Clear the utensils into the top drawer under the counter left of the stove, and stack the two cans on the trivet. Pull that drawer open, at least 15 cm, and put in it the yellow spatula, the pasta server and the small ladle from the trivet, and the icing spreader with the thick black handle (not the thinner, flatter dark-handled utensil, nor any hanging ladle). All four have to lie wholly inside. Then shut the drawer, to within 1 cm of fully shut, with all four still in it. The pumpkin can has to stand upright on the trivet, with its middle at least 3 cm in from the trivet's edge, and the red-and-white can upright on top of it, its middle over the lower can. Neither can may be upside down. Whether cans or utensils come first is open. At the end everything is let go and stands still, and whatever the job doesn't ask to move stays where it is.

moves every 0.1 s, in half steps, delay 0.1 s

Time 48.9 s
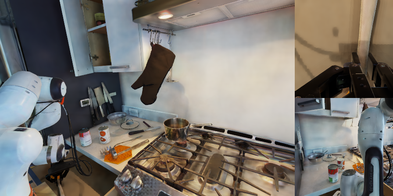C514 R340686443486599495428486432016e375521410

hold
hold
hold
R504498498
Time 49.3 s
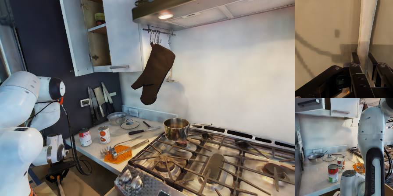C514 R340686443487599496428488431016e374521410

R504498498
R504498498
R502498497
R500498496
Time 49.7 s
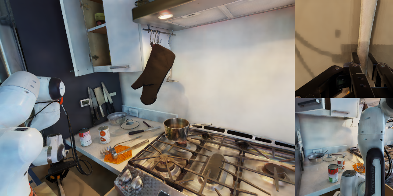C514 R340686443487599496428488431016e374521410

R500498496
R500496496
R501496498
R501496498
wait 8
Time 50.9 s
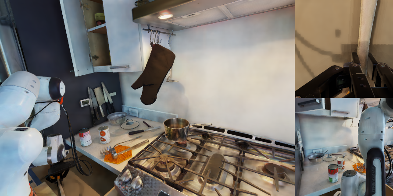C514 R340686443487599496428488432016e374521410

hold
hold
hold
R497500498499500502516
R498498499499500502516
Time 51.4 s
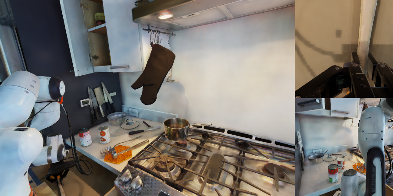C514 R340685443487599496428488432016e374520410

R498468499499500502516
R500440500500500500507
R503402499498508499500
R505374496498514496500
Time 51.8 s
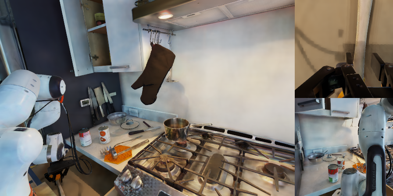C514 R339682443485599497428487432032e376517408

R509346492496532495500
R513326489494546494500
R544328488492558493500
R576336488492562493500
